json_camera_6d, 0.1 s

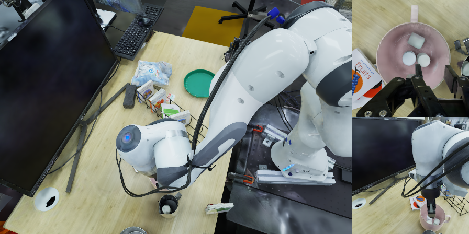R -47 214 856, 20 48 86, 26 82 -52, 38. Camera 972, 0 -52 -85
{"arm": {"position": [-0.047, 0.214, 0.856], "rotation": [0.944, -0.326, -0.038, 0.261, 0.815, -0.516], "gripper": 0.038}}

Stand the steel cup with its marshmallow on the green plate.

{"arm": {"position": [-0.034, 0.240, 0.843], "rotation": [0.858, -0.494, 0.142, 0.497, 0.726, -0.476], "gripper": 0.038}}
